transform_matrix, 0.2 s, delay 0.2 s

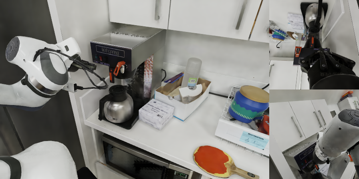R 389 426 356, 83 20 -52, -24 97 -2, 0. Camera -6 -202 703, 61 58 -54, 69 -72 0
matrix: -0.501 -0.242 0.831 0.389 -0.142 0.970 0.197 0.426 -0.854 -0.019 -0.520 0.356; gripper: 0.000

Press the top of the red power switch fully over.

matrix: -0.476 -0.264 0.839 0.408 -0.133 0.965 0.228 0.444 -0.869 -0.003 -0.495 0.373
